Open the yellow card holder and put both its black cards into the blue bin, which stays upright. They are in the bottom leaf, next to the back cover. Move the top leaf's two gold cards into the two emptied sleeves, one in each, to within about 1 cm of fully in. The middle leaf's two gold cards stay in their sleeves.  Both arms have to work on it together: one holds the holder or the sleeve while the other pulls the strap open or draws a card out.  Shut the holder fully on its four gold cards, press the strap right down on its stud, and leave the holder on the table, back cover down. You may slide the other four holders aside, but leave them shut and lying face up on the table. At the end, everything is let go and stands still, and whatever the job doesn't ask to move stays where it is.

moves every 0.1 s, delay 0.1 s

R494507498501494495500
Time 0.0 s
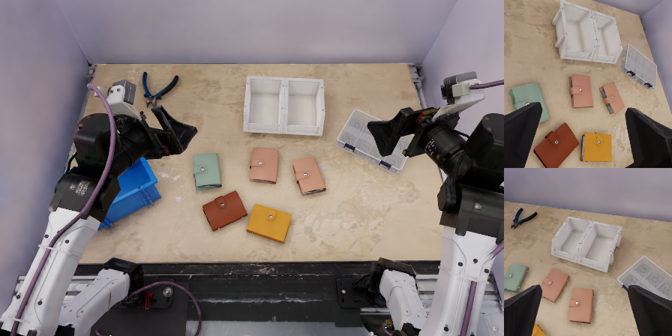C561 R567645357461519590592516536084 L461665363546529584581447474084

R488515496501488489500
R482522495502482484495
R478525493502478482495
R477525493503476481494
R478526493503476480500
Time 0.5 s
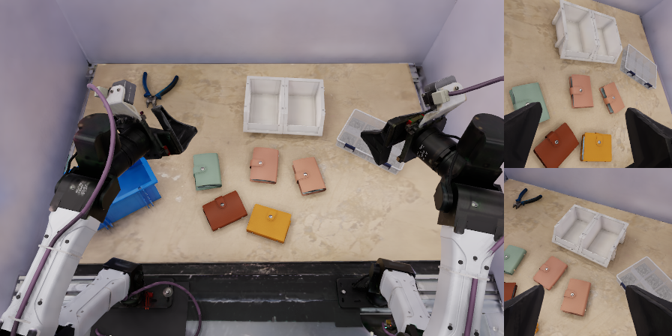C561 R563651356452524584587504549079 L461665363546529584581447474084

R478526492503475480495
R477527491503475480500
R478527491503475480495
R478527491503476480500
R479528491503476480500
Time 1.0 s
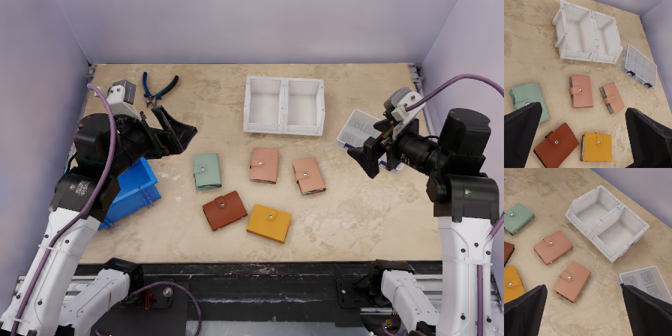C561 R555660354437536569569485571073 L461665363546529584581447474084

R480527490503476480500
R482527491504477480495
R484527491504478479495
R484526492504478479494
R485525492504479479500
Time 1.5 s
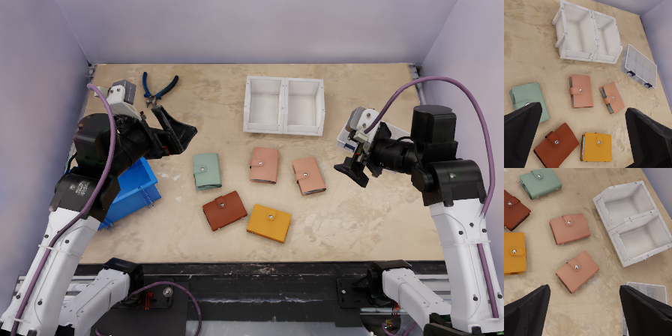C561 R547671351429550549540471587067 L461665363546529584581447474084

R486524492505479480495
R487522493505479480500
R487521493506479480495
R487520493506478481500
R486519494506478481500
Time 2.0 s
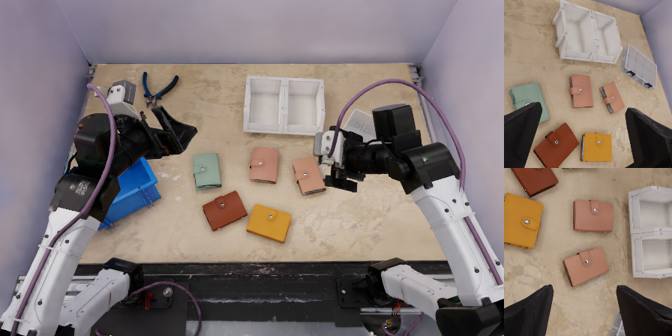C561 R540682348432567530506465593061 L461665363546529584581447474084

R487518495505479481500
R486517495506479481495
R487517495506479481495
R488517495506479481494
R488517495505479481500
